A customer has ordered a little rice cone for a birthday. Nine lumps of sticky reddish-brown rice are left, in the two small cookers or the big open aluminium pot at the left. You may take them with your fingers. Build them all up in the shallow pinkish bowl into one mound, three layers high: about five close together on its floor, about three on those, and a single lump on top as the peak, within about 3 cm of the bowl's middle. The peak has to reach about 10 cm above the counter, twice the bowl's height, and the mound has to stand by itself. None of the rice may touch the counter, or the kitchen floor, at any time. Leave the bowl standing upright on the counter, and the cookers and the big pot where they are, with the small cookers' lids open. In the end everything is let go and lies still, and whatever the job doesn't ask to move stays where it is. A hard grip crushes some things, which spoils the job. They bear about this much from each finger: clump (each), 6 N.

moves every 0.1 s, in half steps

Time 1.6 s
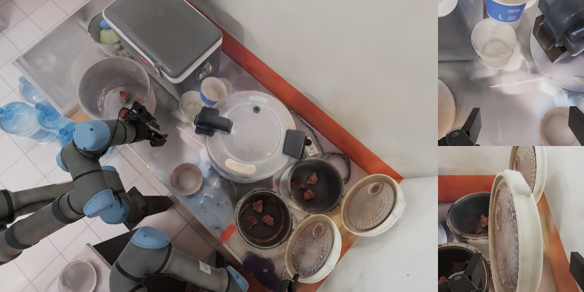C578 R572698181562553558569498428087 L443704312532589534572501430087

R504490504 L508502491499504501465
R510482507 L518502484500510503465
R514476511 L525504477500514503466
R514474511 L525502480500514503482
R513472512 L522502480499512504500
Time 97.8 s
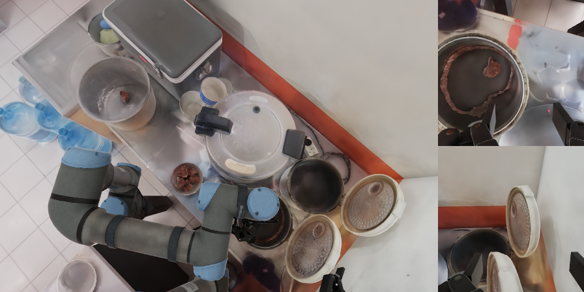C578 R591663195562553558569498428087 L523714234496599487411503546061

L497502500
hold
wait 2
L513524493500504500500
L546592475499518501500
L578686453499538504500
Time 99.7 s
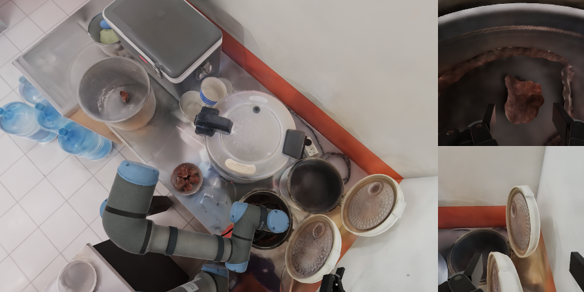C578 R591663195562553558569498428087 L539778219487598489438500578061

L484590493
L490558493
L497518497
hold
hold
hold
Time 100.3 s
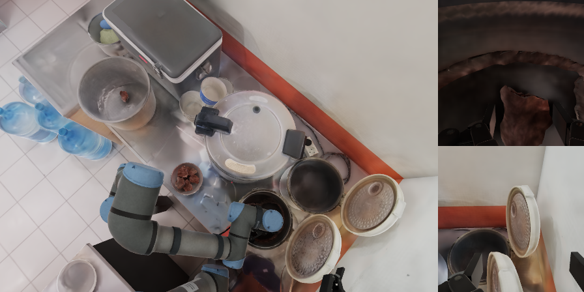C578 R591663195562553558569498428087 L537787218486598489438500578061

L500500500500500500477
L500500500500500500477
L500500500500500500478
L500500500500500500492
hold
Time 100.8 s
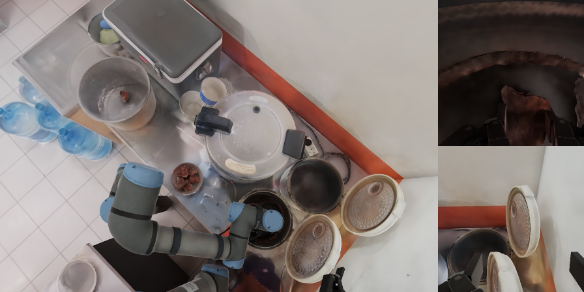C578 R591663195562553558569498428087 L537787218486598489438500578038

hold
L501484501
L503470503
L504436507
L506412511501502499500
L502390518501504499500
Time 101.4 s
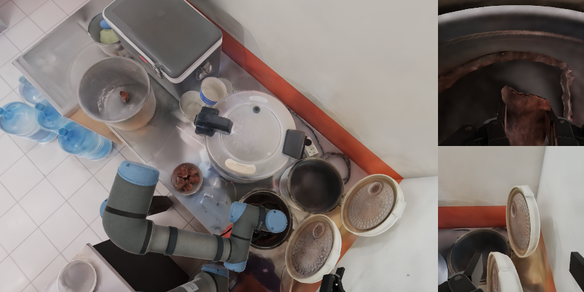C578 R591663195562553558569498428087 L537776219486598490438499579038

L499384521503506497500
L491382527
L484382529501504496500
L470386532
L461388532501504496500
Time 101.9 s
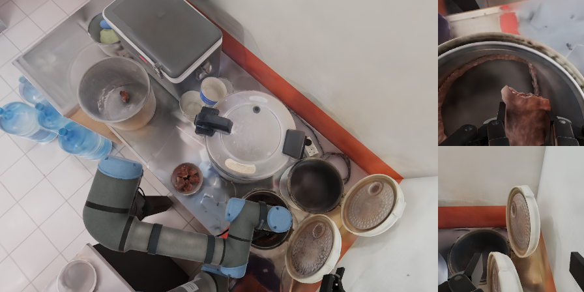C578 R591663195562553558569498428087 L534750225487599491441499581038

L447396530503504497500
L438400527503506497500
L426408520501506496500
L418412516501506496500
L408422509
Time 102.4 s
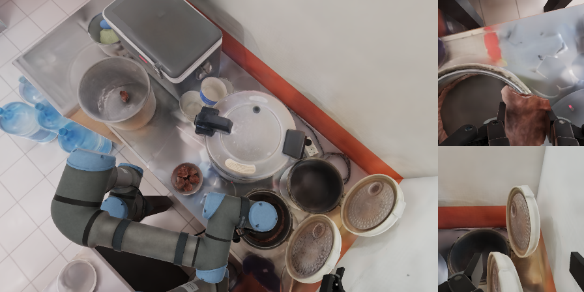C578 R591663195562553558569498428087 L518729230489599493444500583038

L405428507501504499500
L438456504
L473480502
hold
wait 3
L496508507501502499500
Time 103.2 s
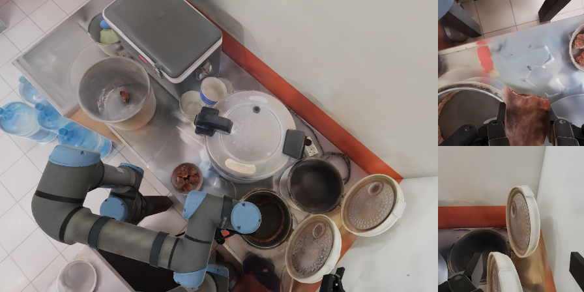C578 R591663195562553558569498428087 L508722231489599494445499584038

L488530522504510498500
L476560543506522497500
L458592565507532498500
L440614581510538498500
L425630591511544500500
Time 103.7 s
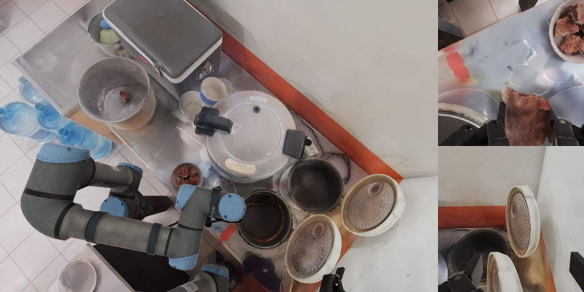C578 R591663195562553558569498428087 L499740243490599502465495593038

L409638596513548501500
L396640598511550503500
L389634593513548504500
L390620584510544504500
L401602569509538505500
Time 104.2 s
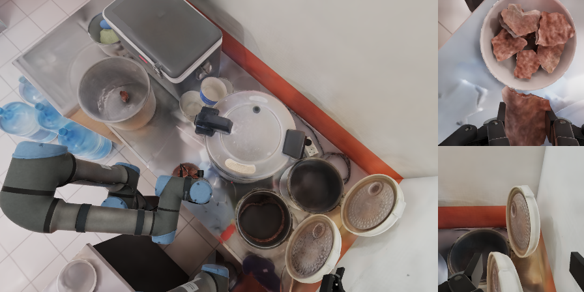C578 R591663195562553558569498428087 L475771264490598515502485599038

L419576553506528506500
L448546531504518504500
L476518513501508501500
L496504504
hold
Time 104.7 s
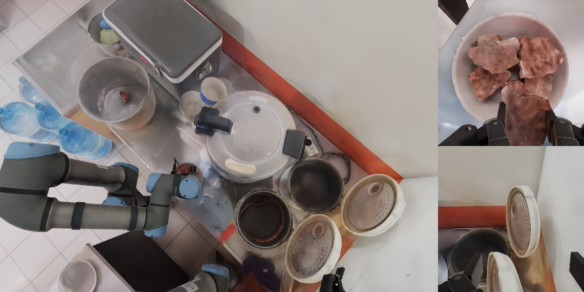C578 R591663195562553558569498428087 L466779270490598518513483598038

hold
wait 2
L499530499500494500500
L492582500500486500500
L484602502500482500500
L487564502500490500500
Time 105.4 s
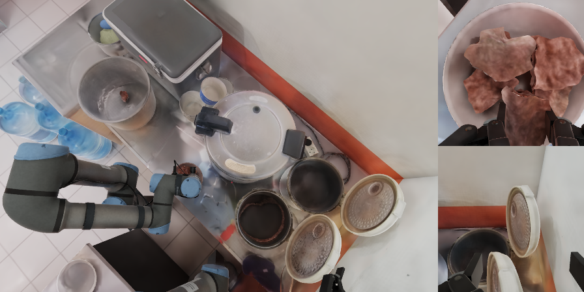C578 R591663195562553558569498428087 L464792270489598517506483598038

L494518500
hold
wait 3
L500500500500500500509
L500500500500500500509
L500500500500500500509
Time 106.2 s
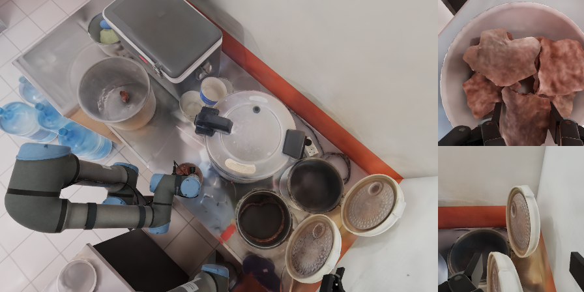C578 R591663195562553558569498428087 L464793270489598517505483598046

hold
L500484500
L500468500
L497436506501492499500
L490418513500486497500
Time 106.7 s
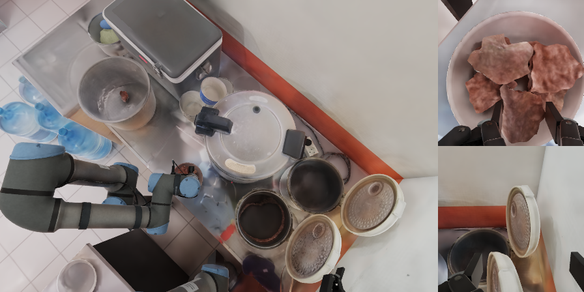C578 R591663195562553558569498428087 L463785270488598517503483599047

L475404532501472496510
L466404545500466494510
L453408558501460493509
L449414562500462492500
L442422569501460493500
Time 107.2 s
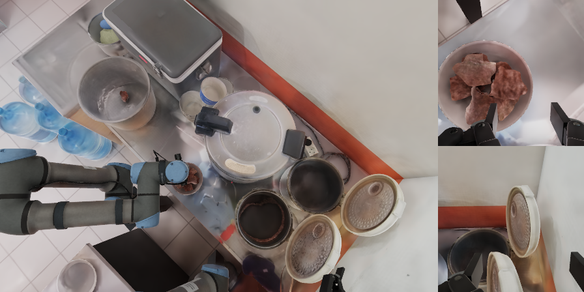C578 R591663195562553558569498428087 L454765282488598514475483595056

L442426572501460493500
L441428574501460493500
L440428575501462493500
L438430574500462494500
L438432574500462494500
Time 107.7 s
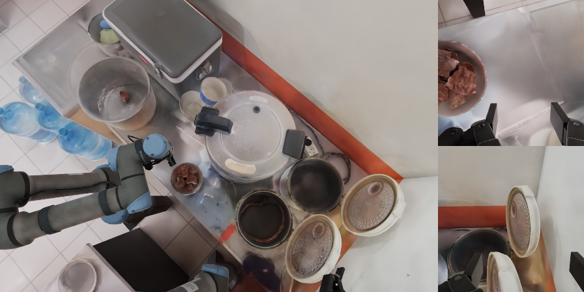C578 R591663195562553558569498428087 L439749299489599511446484583056

L438430574500460492500
L438430574501460493500
L437428572500460494500
L438430571500462494500
L438428571501462493500
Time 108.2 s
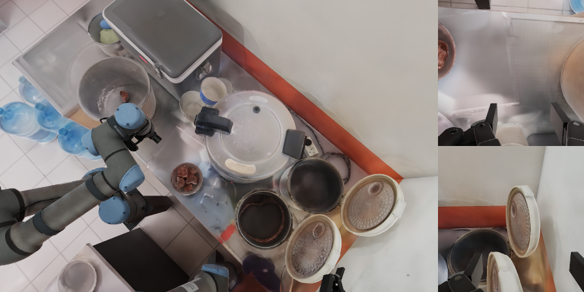C578 R591663195562553558569498428087 L425732315491599508422488562056

L440426569501462493500
L441424568500460494500
L441424568500460494500
L442422567500462494500
L442420567501462493500
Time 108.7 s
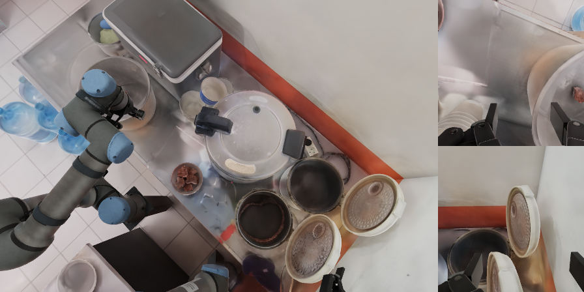C578 R591663195562553558569498428087 L411714331494600507407492535056

L463450542500476494500
L485480519500488497500
hold
hold
hold
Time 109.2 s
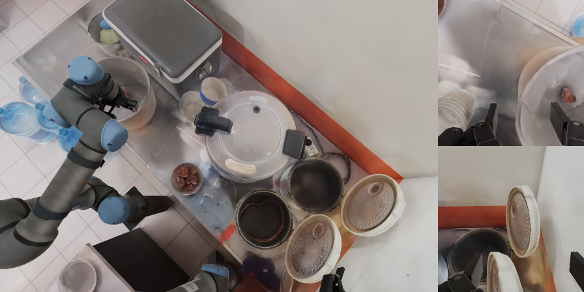C578 R591663195562553558569498428087 L408710335495600506404494528056

hold
L499508513500496500500
L498534545500486500500
L490572592499470499500
L474616635497456497500
L448654660497446494500
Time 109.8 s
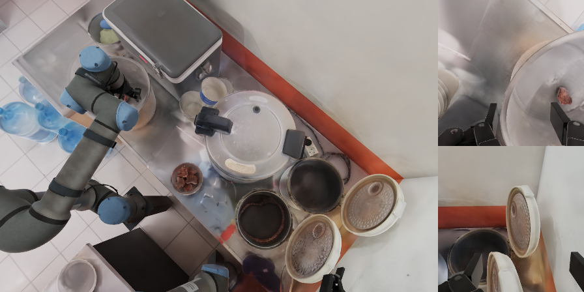C578 R591663195562553558569498428087 L405725353495600504400495508056

L417686666497440494500
L387710657497436494500
L365720634497436494500
L356716603497438494500
L362694570497446494500
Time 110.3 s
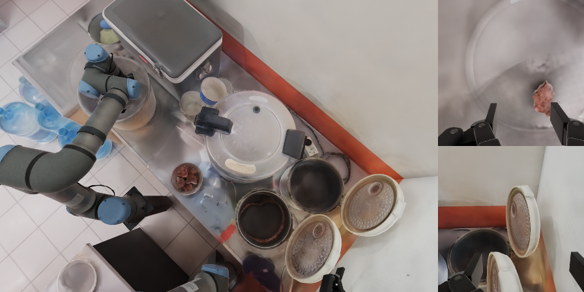C578 R591663195562553558569498428087 L378772385499600501409499459056

L385656543497458497500
L426602520499474499500
L466546507499490499500
L492514500
hold
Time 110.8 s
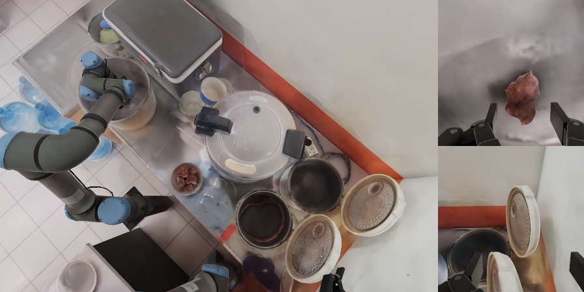C578 R591663195562553558569498428087 L365789389500600500416500446056

hold
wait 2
L500526500
L500572500
L501590496
L501558496
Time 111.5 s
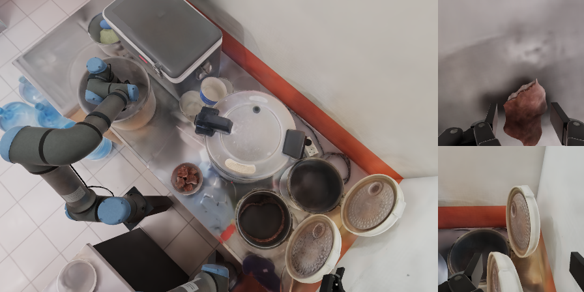C578 R591663195562553558569498428087 L365800389500600500416500446056

L500518497
hold
hold
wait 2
L501500499500498500478
L501500499500498500478
